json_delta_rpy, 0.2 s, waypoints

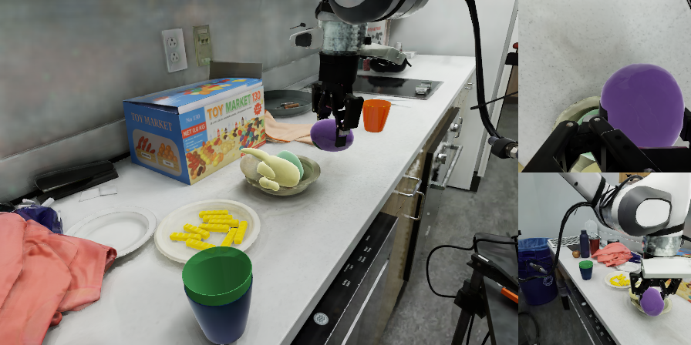R 506 -193 102, 3 2 -100, -69 72 -1, 61. Camera 377 459 361, 37 -81 -45, -92 -39 -4

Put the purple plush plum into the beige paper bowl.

{"arm": {"position": {"x": 5.5, "y": 2.9, "z": 13.8}, "rotation": {"roll": -2.4, "pitch": -0.7, "yaw": 13.0}, "grip": 0.24}}
